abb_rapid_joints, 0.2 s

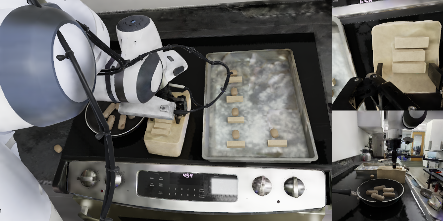R joints 16 18 -15 -135 8 152 1, 511 2 96, -1 -1 -100, 12 99 -2, 73. Camera -4 -208 872, 56 22 -80, 14 -98 -17
MoveAbsJ [16.4,18.4,-14.9,-134.5,8.2,152.0,1.1], vmax, fine, tool0;
g_MoveTo 72.6;

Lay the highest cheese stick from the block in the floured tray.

MoveAbsJ [15.8,18.8,-14.1,-134.5,9.6,153.1,0.4], vmax, fine, tool0;
g_MoveTo 72.8;
